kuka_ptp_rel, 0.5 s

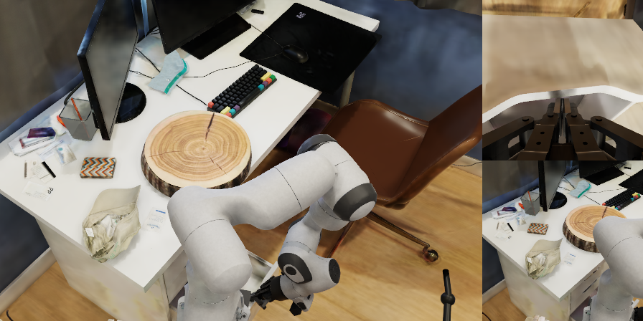R joints -52 75 7 -123 53 154 -41, 195 -76 -258, -1 69 -72, -95 22 22, 2. Camera -575 -172 1304, 64 11 -76, 18 -98 0

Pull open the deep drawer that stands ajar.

PTP_REL {A1 -0.02, A2 -1.15, A3 -6.19, A4 2.66, A5 -4.12, A6 -4.39, A7 1.34}
GRIP(0.2)
